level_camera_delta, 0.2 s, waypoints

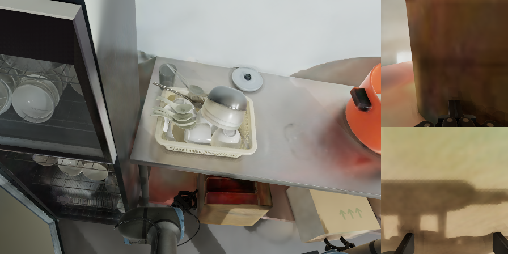R 888 1384 296, -9 52 85, 99 1 10, 88. L 179 1397 522, 65 19 73, 75 0 -66, 1. Camera 937, 9 82 56, 99 -11 0

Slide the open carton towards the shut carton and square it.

R492499517504503500500 L519498499500501501501
